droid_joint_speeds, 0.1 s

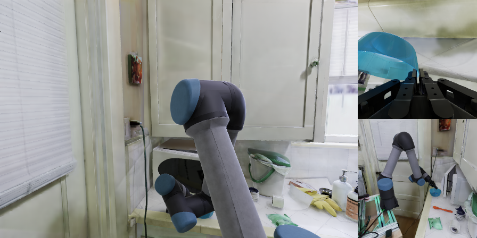R joints -182 -60 135 -196 -132 215, 495 -46 58, 36 -68 -64, 79 59 -18, 4. Camera -155 427 539, 84 -53 -10, -53 -85 0

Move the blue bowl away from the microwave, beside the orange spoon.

[-0.20, -0.21, 0.33, -0.28, 0.11, -0.23, 1.00]
